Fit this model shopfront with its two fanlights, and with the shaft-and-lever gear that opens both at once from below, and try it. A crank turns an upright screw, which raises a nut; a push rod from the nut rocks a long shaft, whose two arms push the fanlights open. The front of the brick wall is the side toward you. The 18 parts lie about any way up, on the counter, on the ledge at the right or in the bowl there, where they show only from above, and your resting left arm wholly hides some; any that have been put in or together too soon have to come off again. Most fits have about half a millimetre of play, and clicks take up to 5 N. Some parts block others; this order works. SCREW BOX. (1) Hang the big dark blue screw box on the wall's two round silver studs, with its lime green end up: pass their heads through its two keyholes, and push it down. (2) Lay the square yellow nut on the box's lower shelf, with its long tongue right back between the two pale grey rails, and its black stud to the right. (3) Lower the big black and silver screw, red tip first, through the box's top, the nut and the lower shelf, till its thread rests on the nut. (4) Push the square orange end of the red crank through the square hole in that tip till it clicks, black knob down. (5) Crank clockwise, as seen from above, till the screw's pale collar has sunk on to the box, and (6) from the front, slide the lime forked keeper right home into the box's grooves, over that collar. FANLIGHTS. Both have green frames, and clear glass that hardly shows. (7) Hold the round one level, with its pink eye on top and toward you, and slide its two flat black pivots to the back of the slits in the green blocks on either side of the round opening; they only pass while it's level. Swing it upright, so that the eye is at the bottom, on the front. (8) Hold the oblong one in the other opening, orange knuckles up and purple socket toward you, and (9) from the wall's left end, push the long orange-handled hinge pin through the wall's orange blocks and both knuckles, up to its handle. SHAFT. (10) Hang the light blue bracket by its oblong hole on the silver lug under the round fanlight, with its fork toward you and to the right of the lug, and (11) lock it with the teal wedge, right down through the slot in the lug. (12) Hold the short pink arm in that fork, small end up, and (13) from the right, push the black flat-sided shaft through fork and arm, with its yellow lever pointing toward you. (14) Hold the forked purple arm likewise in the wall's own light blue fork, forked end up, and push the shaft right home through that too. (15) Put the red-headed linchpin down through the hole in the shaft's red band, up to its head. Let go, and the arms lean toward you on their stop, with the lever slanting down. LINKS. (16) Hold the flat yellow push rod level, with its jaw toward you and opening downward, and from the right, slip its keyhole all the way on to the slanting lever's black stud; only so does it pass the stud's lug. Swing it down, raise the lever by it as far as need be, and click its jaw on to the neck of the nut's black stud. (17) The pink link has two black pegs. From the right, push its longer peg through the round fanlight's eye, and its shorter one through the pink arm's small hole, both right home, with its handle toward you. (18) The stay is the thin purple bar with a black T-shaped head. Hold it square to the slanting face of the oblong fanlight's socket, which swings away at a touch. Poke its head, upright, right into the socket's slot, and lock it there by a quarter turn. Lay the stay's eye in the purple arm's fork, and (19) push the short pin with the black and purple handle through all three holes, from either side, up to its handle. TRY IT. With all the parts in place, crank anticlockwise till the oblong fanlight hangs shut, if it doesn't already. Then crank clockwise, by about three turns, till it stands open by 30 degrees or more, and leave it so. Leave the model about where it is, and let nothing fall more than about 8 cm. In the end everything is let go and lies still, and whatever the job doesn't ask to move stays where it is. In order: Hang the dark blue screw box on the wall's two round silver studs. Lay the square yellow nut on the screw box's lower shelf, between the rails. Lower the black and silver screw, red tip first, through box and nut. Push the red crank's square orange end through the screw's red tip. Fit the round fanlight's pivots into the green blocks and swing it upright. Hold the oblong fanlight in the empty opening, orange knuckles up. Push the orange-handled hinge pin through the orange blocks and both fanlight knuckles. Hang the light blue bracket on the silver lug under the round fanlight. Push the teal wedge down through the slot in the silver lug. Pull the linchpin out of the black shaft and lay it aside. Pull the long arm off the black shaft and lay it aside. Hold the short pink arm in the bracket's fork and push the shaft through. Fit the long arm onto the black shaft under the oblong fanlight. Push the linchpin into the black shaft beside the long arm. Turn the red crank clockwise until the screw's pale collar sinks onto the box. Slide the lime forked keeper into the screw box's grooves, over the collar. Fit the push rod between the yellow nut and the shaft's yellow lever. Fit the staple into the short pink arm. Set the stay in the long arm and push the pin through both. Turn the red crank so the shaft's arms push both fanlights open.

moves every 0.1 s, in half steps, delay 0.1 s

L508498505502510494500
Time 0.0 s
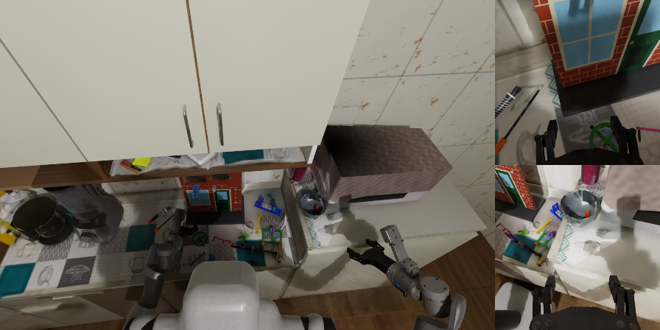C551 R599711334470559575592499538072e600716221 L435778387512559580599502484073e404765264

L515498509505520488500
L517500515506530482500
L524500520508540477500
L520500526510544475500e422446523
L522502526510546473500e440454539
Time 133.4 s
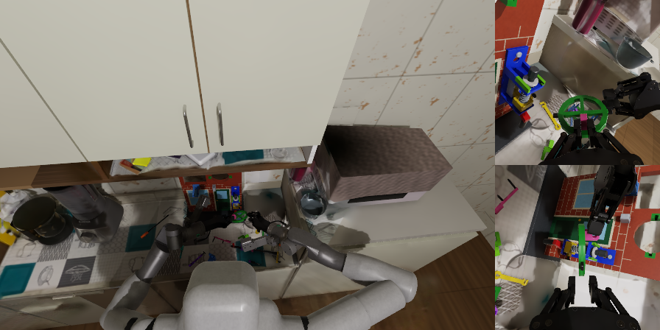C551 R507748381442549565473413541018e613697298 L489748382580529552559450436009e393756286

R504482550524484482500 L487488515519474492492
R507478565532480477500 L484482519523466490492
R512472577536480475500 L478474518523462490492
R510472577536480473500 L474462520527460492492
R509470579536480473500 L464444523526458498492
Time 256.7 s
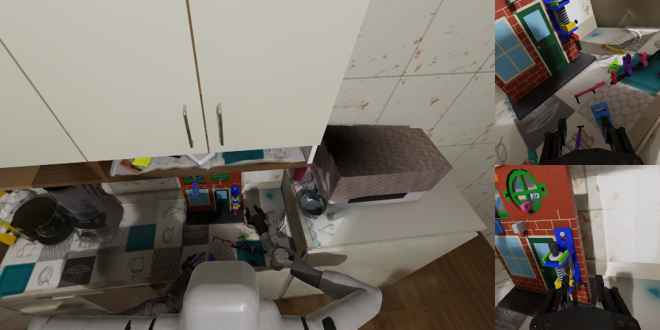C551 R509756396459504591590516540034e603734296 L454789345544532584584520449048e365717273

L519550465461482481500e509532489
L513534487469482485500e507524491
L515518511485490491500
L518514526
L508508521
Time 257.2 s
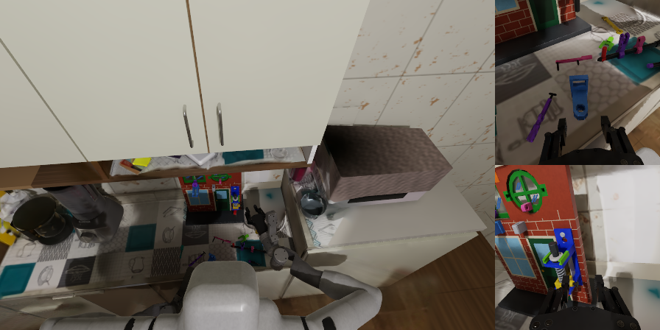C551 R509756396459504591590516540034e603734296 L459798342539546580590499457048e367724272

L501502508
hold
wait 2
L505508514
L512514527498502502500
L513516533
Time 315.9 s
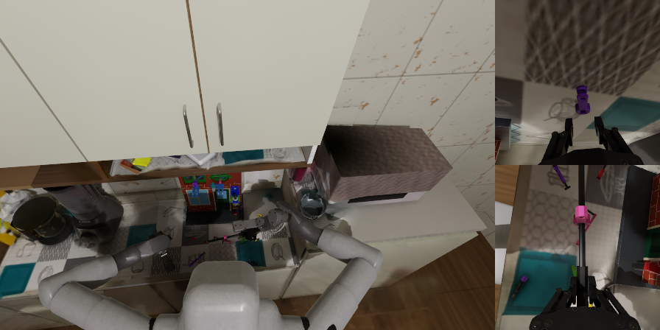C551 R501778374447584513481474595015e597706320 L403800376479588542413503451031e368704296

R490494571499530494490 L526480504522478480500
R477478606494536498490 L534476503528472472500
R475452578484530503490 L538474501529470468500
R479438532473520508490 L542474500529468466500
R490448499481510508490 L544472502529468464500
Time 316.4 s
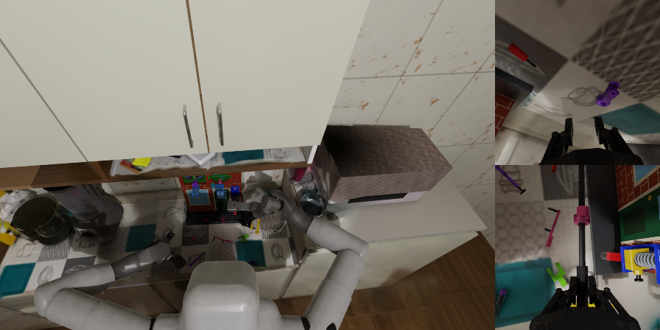C551 R497772389451586513505488599015e590705326 L411794378487579560433537436031e367705292

R502466480489506507490 L546476500527470462500
R506486480494502503490 L546476500525472462500
R500494496 L550476498523472460500
L556474499524472458500
L558474499524474458500
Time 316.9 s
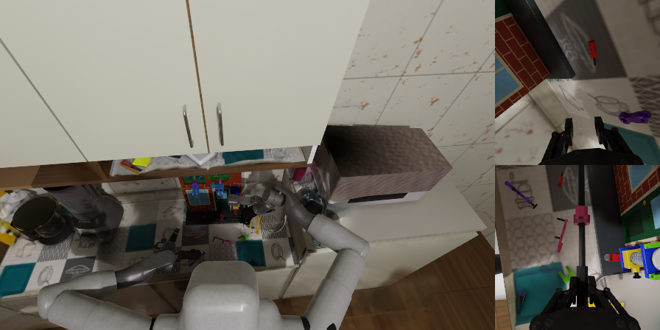C551 R497768386449585510508493599015e589704326 L422787379494567574469569434031e367710291

L560474497522476458500
L561476495522476456500
L563474495520476454500
L563478491518478451500
L565474493520480452500
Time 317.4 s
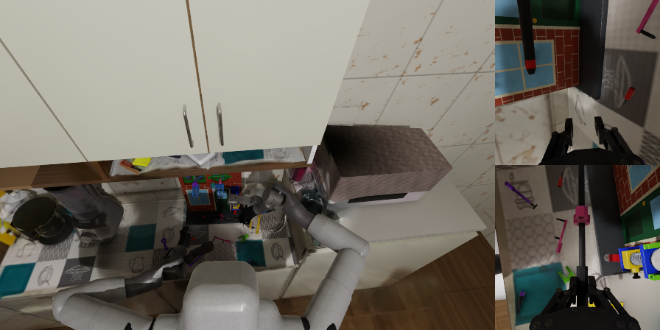C551 R497767386449585510508493599015e589704326 L439778379501550587520585451031e371725290

L565476491518480451500
L567476492516482449500
L565476489517482447500
L563474491517484447500
L563478491517486447500
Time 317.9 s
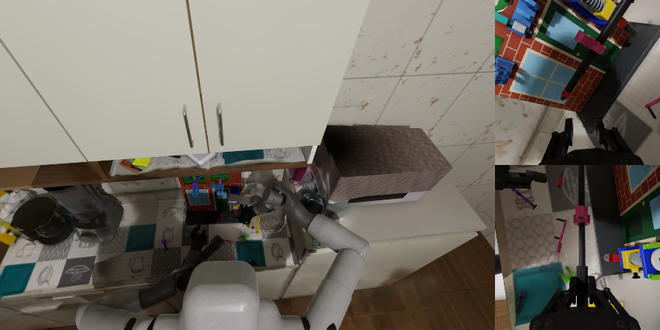C551 R497767386449585510508493599015e589704326 L454771378505534594561574470031e380743286

L557478493517488447500
L555478495517490447500
L548478498518490449500e551550468
L546482498518492449500e553548466
L536490499517496447500
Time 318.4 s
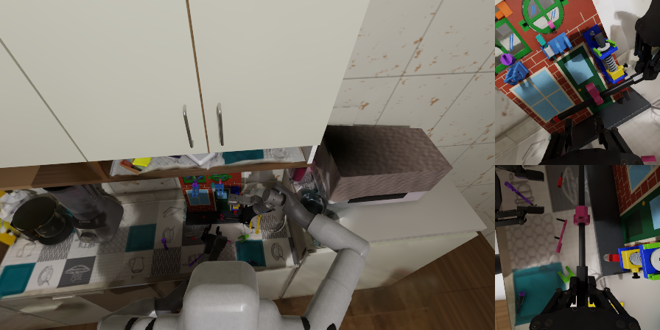C551 R497767386449585510508493599015e589704326 L469763377507513599591539488031e392757280

L528488504518498449500
L515492509518498457500
L509498509515500463500
L504502520508500481500e521512492
L503502532e520512502
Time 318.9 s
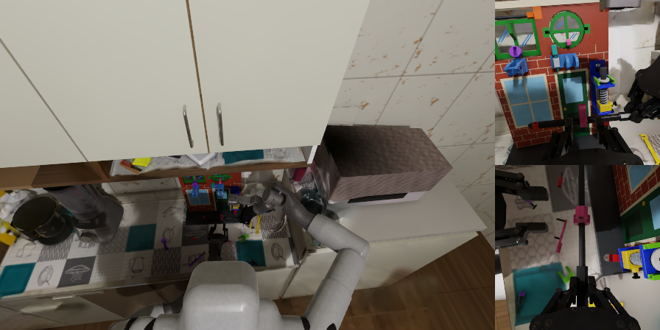C551 R497767386449585510508493599015e589704326 L475760380508494599600500492031e399762276

L498498522
L499498508
hold
hold
L501500514504500498500
L502500528
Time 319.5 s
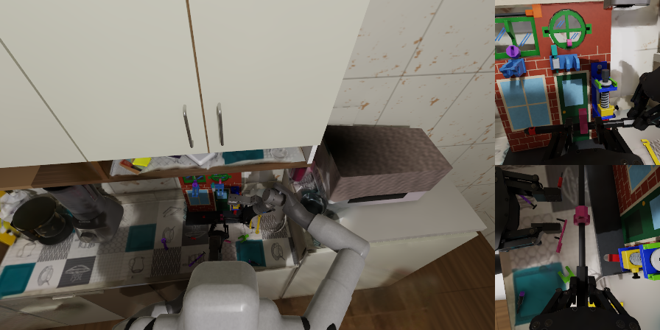C551 R497767386449585510508493599015e589704326 L475760383508493599600499492031e401764277

L501498534504500498500
L501496534506500497500
L500498526504498498490
L500500518500498500490
L501498510500500500473
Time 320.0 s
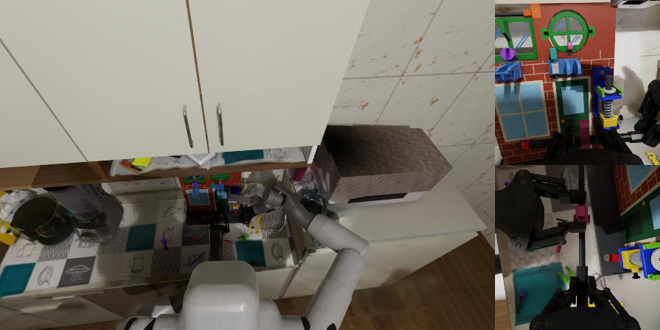C551 R497767386449585510508493599015e589704326 L475760390507490599600498493022e404764280

L499498506500500500478
L500500504500500500489
L500500502500500500489
L500500502500500500489
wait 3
R504500498
R508500499
R514500497
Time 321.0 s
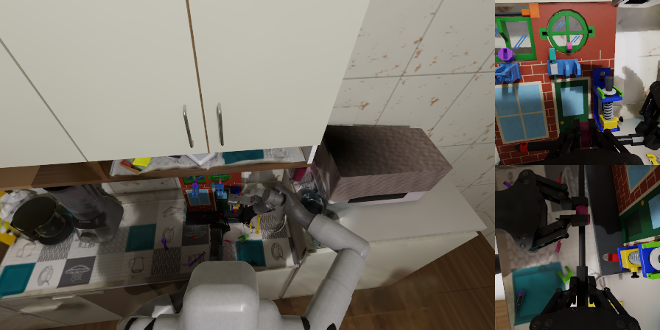C551 R497767387449585510508493599015e590704326 L476759391507490599600498492012e404764281

R516502495
R518502496
R518502498
R512502497
R504502498
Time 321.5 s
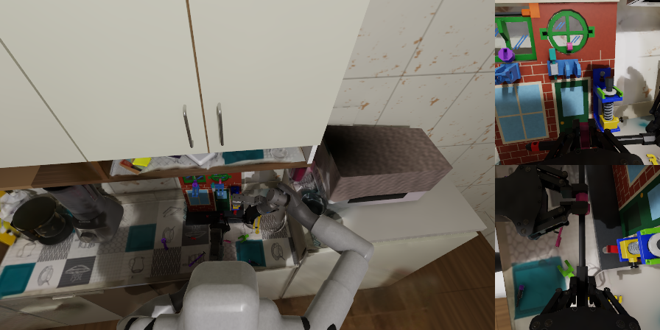C551 R501767386449585510508493599015e592703324 L476759391507490599600498492012e404764281

hold
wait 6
R512502497
R524502496
R537500495
R541498495
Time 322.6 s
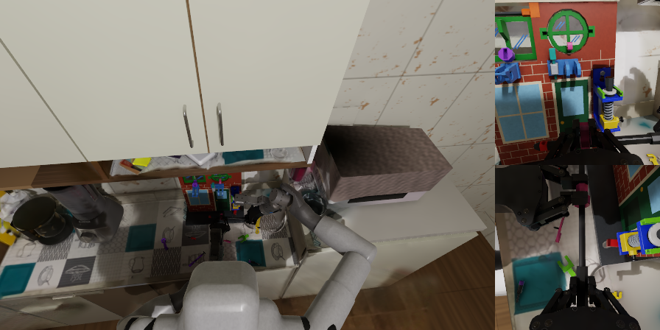C551 R505767386449585510508493599015e595703322 L476760391507490599600498492012e404764281

R541500495
R541500495
R541500495
R543500496
R542502498
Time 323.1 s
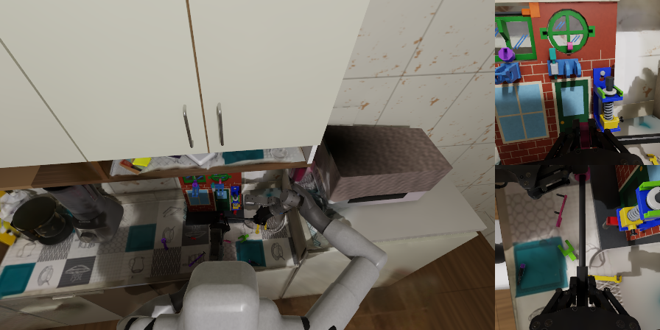C551 R516767385449585510507493599015e600702317 L476760391507490599600498492012e404764281

R542502498
R542500498
R544498498
R526498502
R510498505
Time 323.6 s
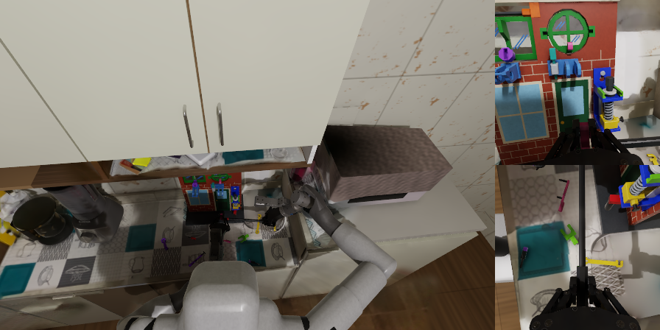C551 R525767384449585509507494600015e604701313 L476760391507490599600498493012e404764281

R504498504
R504498504
R504498504
R502500504
R502500504
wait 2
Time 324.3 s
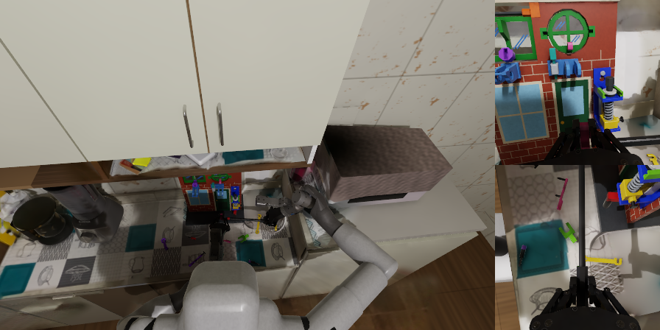C551 R525767384449585510507493599015e604700312 L476760391507490599600498493012e404764282

R504482520512498501490 L496478502506500501490
R507466539522494502490 L494456505512498501490
R514434567536488503490 L497420514524496502490
R523412588548486502490 L502396518534494501490
R523414588548490502490 L506388529538490499490
R516428574542492502490 L507388535540488499490
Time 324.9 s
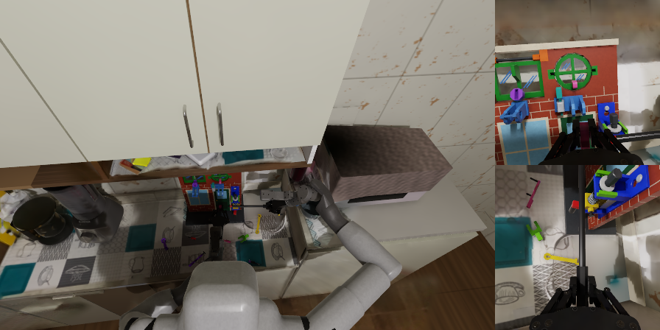C551 R529751401446578532498460592015e605698311 L475739395503467594600501497012e407764287

R500460552526496500490 L501420540538488499490
R485482535514498499490 L492454544534490499490
R472496524 L491492539522492500490
R472498522 L493510536512494499490e533504515
R485500515 L497520530e526504506
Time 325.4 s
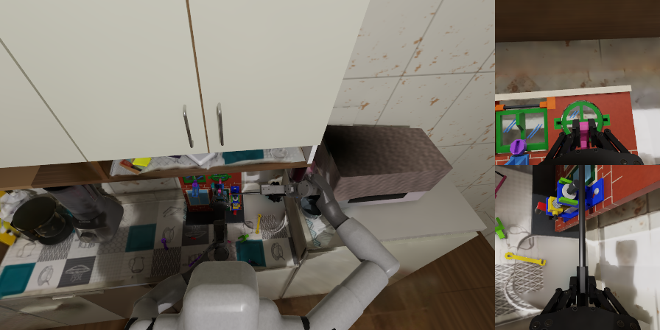C551 R525746410445573541495449586015e604698313 L474728404495444582600500505012e415764297

R496498506 L498520526
L499510514
L499502506
hold
hold
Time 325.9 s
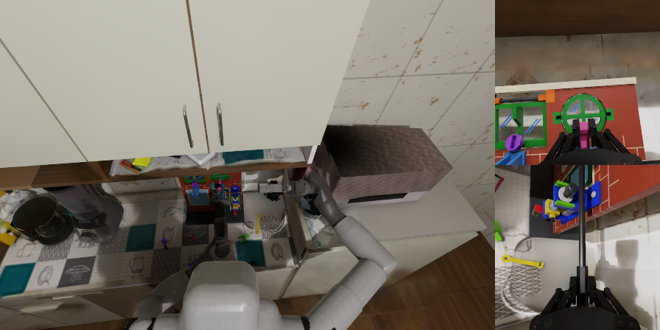C551 R525746411445573541495449586015e602698315 L474730408495444582600499506012e418764298

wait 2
L504506498498500502490
L506510499496500502490
L504508496
L504504496
L502502498
hold
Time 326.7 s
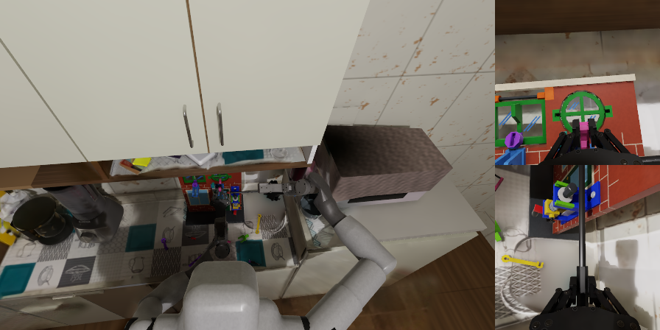C551 R525746411445573541495448586015e602698315 L474732407495445583600500506012e418764298

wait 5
L500502500
L500504500
L500506500
L500510500
L498508500
L498506500
L498506500
L498506500
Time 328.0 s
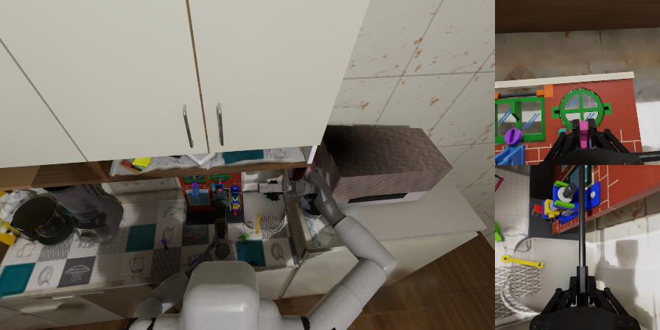C551 R525746411445573541495448586015e602698315 L474733407495445583600500506012e418764298

L498504500
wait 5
L500506500
L500510500
L500514502
L500514502498500500490
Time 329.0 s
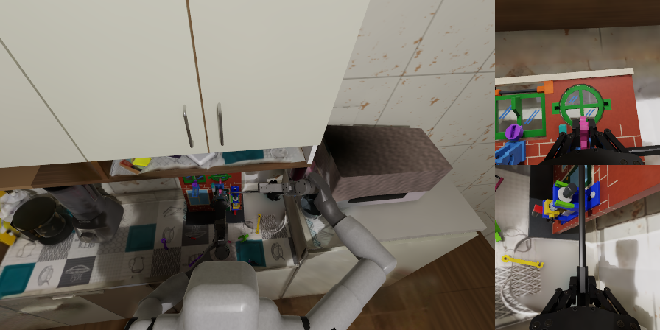C551 R525746411445573541495448586015e602698315 L474735407496445583600500506012e418765297

L500512500
L500512498
L500514498
L500514500
L500508500
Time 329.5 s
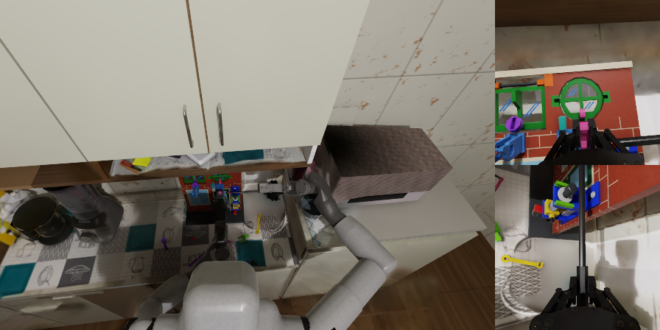C551 R525746411445573541495448586015e602698315 L474738407496446584600501505012e419765297

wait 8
L500498498500500498490
hold
hold
hold
hold
hold
hold
hold
L500500500500500500508
hold
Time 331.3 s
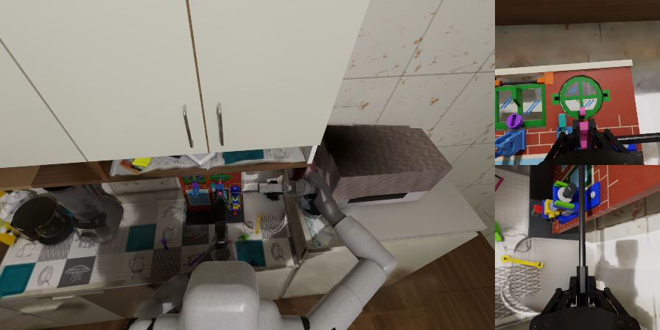C551 R525746411445573541495448586015e603698314 L474738407495446584600500506012e419765297

hold
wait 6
R494500501510500501490
R488500501522500502490
R493506493514498501490
R497508492
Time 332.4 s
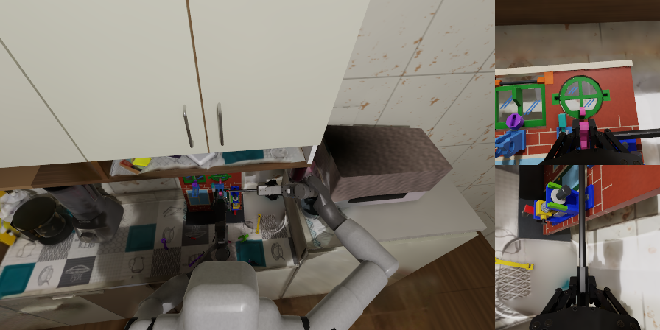C551 R523745411444568548496440580015e604698313 L474738407495446584600500506012e419765297

R500504498
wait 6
R500500496
R500500496
hold
hold
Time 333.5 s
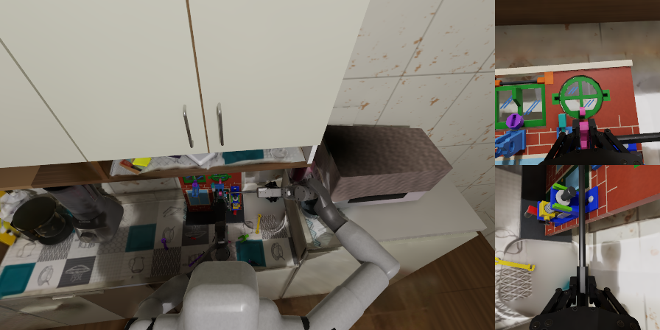C551 R523746411444568548495440580015e605699312 L474738407495446584600500506012e419765297

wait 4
R496500500
R494500499
R492500499
R490500499
R490500499
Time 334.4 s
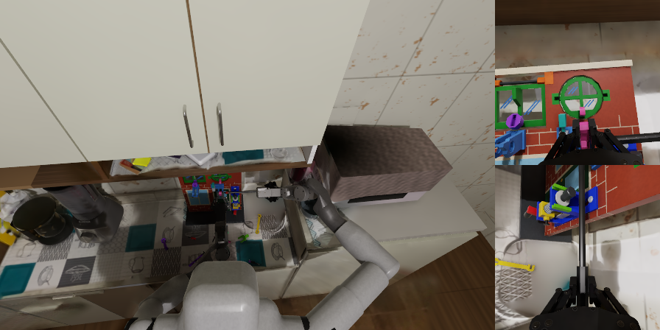C551 R523746411445568548496440580015e604699312 L474738407495446584600500506012e419765297

R490500499
R490500497
R490500497
R490500497
R490500499
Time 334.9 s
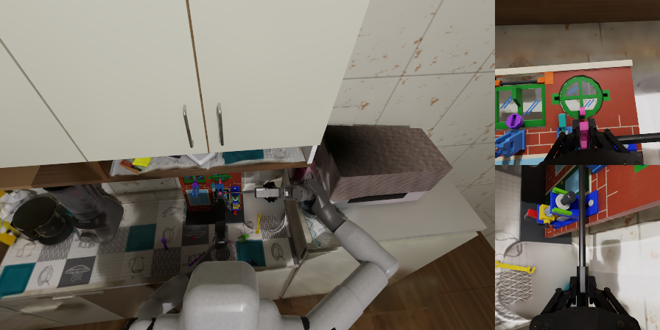C551 R521746411445568548496440580015e604699313 L474738407495446584600500506012e419765297

R490500499
R492500499
R492498499
R492498497
R492498497
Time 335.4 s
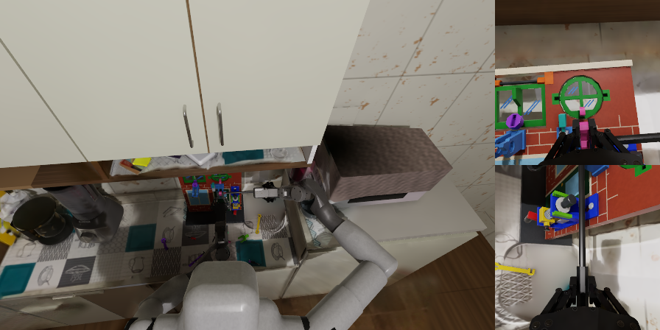C551 R520746410445568548496440580015e604699313 L474738407495446584600500506012e419765297

R494500499
R496500500
hold
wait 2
R494500499
R490500497
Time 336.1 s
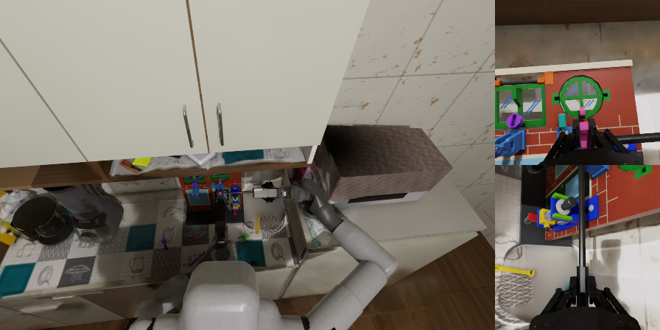C551 R519746410444568548496440580015e603699314 L474738407495446584600500506012e419765297

R490500497
R492500497
R492500499
R488498499
R488498499
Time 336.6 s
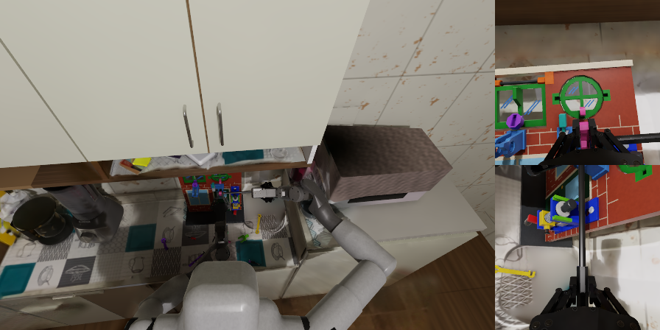C551 R518746410445568548496440580015e603699314 L474738407495446584600500506012e419765297

R486498497
R490498497
R492498497
R492498497
R492498497
R494498498
R494498498
R494498498
R496498498
R496498498
R496498498
R496498500
hold
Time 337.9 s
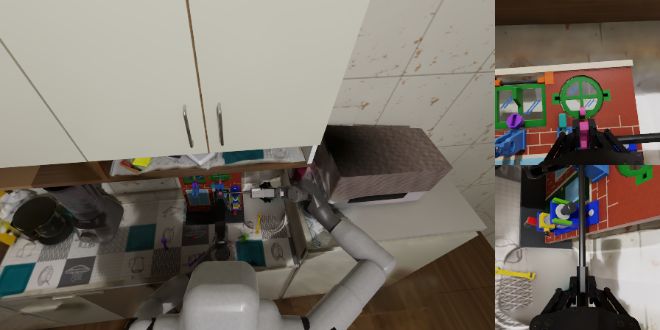C551 R517746410445568548496440580015e602699315 L474738407495446584600500506012e419765297

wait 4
L500500500500500500514
L500502498500500500510
R504500500 L500502498500500500506
R506502501
R506502501 L499504494
